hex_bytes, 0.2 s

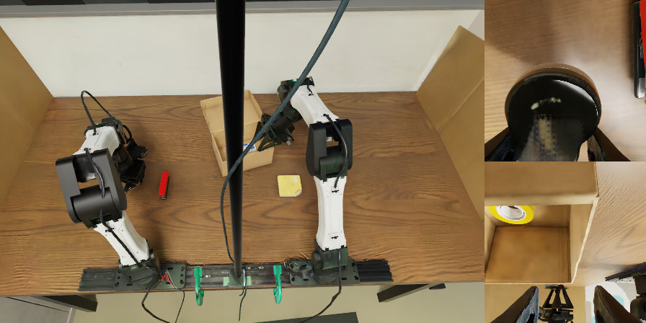R 60 775 585, -61 76 -21, 33 1 -94, 36. L -352 832 472, 1 100 -1, 98 -1 -20, 45. Camera 907, 1 83 55, 100 -1 0

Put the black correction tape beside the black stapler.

8048007FF7FC8088099948197708B47FB7F370B91E
